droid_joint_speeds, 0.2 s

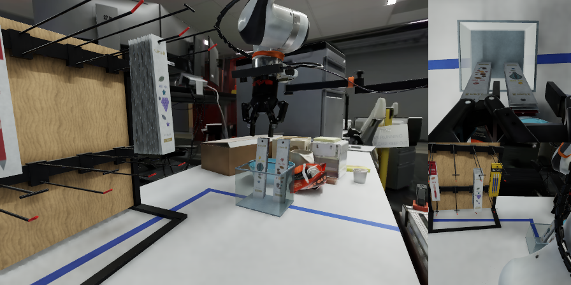R joints -15 0 -17 -135 12 130 55, 424 -220 202, 1 18 -98, 100 -6 0, 53. Camera 191 398 267, 54 -83 -13, -84 -54 -2

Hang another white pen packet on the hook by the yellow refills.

[-0.01, 0.06, -0.01, 0.00, 0.03, 0.04, -0.05, 0.39]
